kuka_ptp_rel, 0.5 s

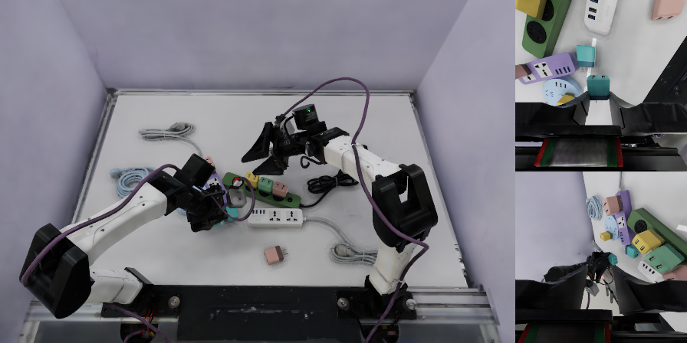R joints 26 106 78 -17 -48 57, 328 19 175, 9 88 -47, -11 -46 -88, 52. L joints -35 76 51 -45 14 37, 205 138 84, 14 -39 -91, -96 -26 -4, 41. Camera -162 -4 934, 52 1 -85, 1 -100 -1

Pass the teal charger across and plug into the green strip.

R: PTP_REL {A1 0.52, A2 -0.44, A3 -7.84, A4 19.41, A5 0.12, A6 0.34}
R: GRIP(51.2)
L: PTP_REL {A1 3.53, A2 1.61, A3 4.40, A4 7.09, A5 2.64, A6 -5.03}
L: GRIP(0.0)
